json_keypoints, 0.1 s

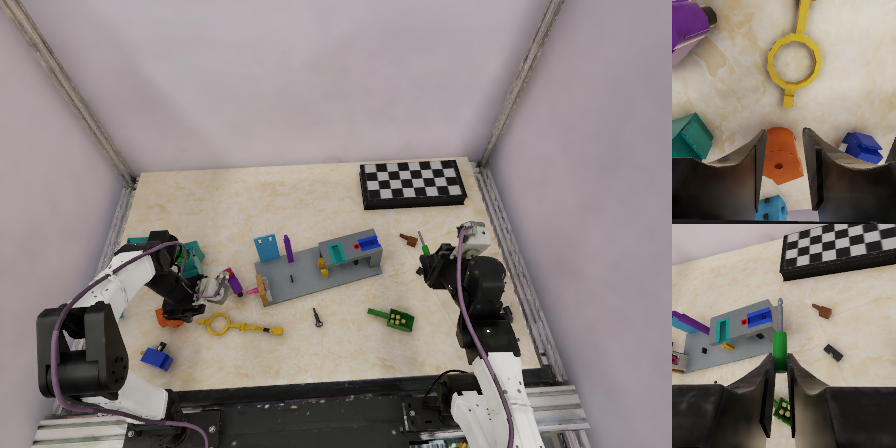R 281 -272 227, 94 18 -30, 9 -95 -31, 13. L 258 290 68, -6 -33 -94, -100 5 5, 39. Camera -131 -43 983, 56 -3 -83, -6 -100 0
{"right": {"points": [168.8, -293.6, 262.9, 279.6, -255.9, 231.8, 282.5, -287.2, 221.8]}, "left": {"points": [265.3, 329.4, 181.2, 228.0, 291.6, 69.5, 287.3, 288.6, 66.6]}}

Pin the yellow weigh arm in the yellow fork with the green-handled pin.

{"right": {"points": [168.8, -293.7, 262.9, 280.2, -262.1, 229.9, 281.9, -281.0, 223.7]}, "left": {"points": [259.8, 328.5, 179.4, 223.0, 297.3, 65.6, 281.9, 288.1, 64.7]}}
